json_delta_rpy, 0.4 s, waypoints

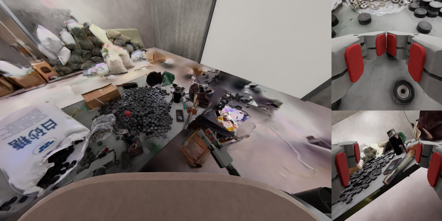R 456 -307 132, 92 39 10, 38 -76 -53, 106. L 352 506 24, 68 44 -59, 52 -85 -4, 12. Base. Camera 76 1 823, 66 1 -75, 0 -100 -1

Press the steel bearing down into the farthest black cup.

{"right": {"position": {"x": 0.0, "y": -0.1, "z": 0.0}, "rotation": {"roll": 0.0, "pitch": 0.0, "yaw": -0.1}}, "left": {"position": {"x": 1.0, "y": 0.2, "z": -2.5}, "rotation": {"roll": -0.2, "pitch": 0.1, "yaw": -0.1}}}
